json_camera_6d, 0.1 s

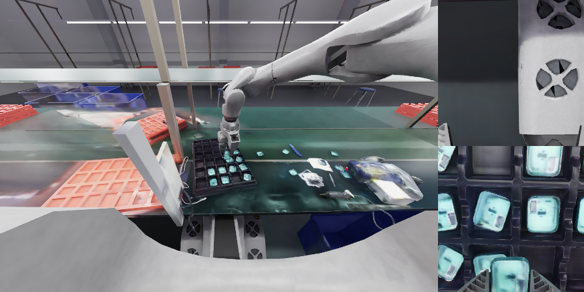R 43 50 687, -2 68 73, -98 13 -15, 35. L -263 594 548, 0 49 87, 100 0 0, 118. Base. Camera 564, 0 -78 -63
{"right": {"position": [0.043, 0.050, 0.687], "rotation": [0.200, 0.717, -0.668, -0.980, 0.130, -0.154], "gripper": 0.035}, "left": {"position": [-0.263, 0.594, 0.548], "rotation": [0.005, -0.869, 0.494, 1.000, 0.004, -0.004], "gripper": 0.118}, "base": [0.000, 0.000, 0.000]}

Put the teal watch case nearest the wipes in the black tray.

{"right": {"position": [0.029, 0.057, 0.693], "rotation": [0.196, 0.717, -0.669, -0.980, 0.127, -0.151], "gripper": 0.030}, "left": {"position": [-0.263, 0.594, 0.548], "rotation": [0.005, -0.869, 0.495, 1.000, 0.003, -0.004], "gripper": 0.118}, "base": [0.000, 0.000, 0.000]}
